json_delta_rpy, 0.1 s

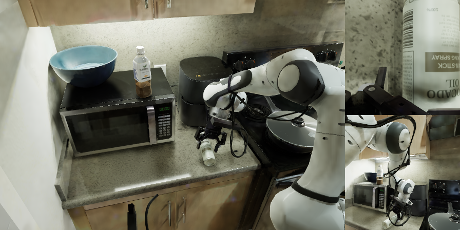R 543 75 -19, -34 34 -87, 12 94 32, 88. Camera -192 411 770, 79 -18 -59, -22 -97 0

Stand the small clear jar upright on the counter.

{"arm": {"position": {"x": -0.3, "y": 0.2, "z": -0.3}, "rotation": {"roll": 0.2, "pitch": 0.0, "yaw": 0.1}, "grip": 0.55}}
